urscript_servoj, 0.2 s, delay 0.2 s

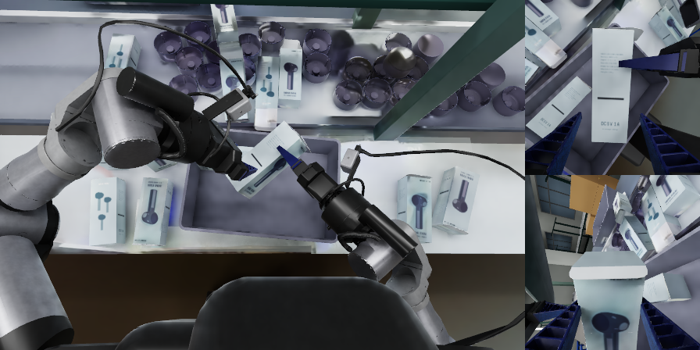R joints 6 -29 16 -137 -36 38 -27, 383 -62 231, 79 55 -29, -7 -38 -92, 68. L joints -60 54 -32 -114 88 81 74, 362 31 283, 10 -57 -82, -78 -56 29, 75. Camera 167 11 884, 25 -3 -97, 0 -100 3
servoj([0.1064, -0.4996, 0.2862, -2.3872, -0.6201, 0.6596, -0.4733]) # right
rq_move(88) # right
servoj([-1.0511, 0.9424, -0.5533, -1.9873, 1.5316, 1.4152, 1.2966]) # left
rq_move(69) # left

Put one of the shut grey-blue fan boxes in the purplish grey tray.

rq_move(97) # right
servoj([-1.0536, 0.8578, -0.6320, -1.9350, 1.4402, 1.3792, 1.3078]) # left
rq_move(81) # left
